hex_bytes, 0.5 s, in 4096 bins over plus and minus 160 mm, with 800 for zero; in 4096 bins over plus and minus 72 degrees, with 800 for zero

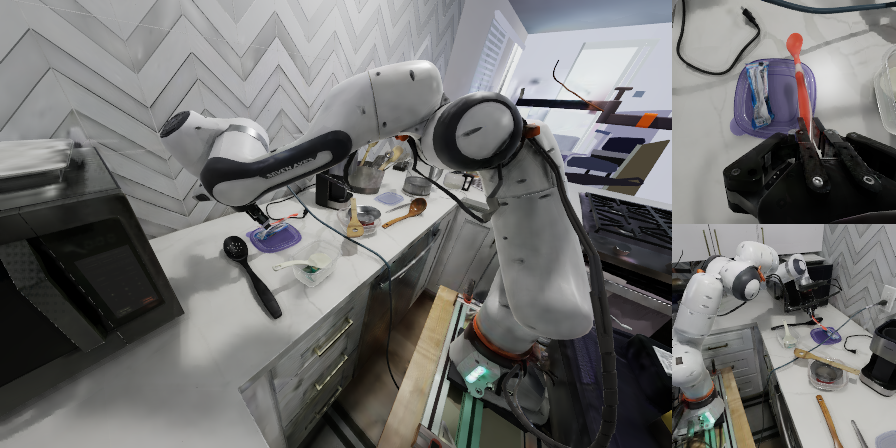R -200 362 561, 24 87 43, 72 14 -68, 13. Camera 480, 3 53 85, 100 -6 0

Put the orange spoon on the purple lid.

6B27FBA5A8277E87C4FE8
